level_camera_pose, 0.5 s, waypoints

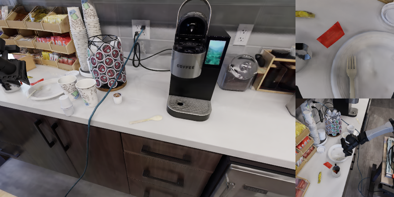R -628 367 631, -12 73 67, 98 0 18, 40. Camera 453, 0 59 81, 100 0 0
R343592408488573567598500518040

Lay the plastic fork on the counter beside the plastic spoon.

R344599418489571569599500517026
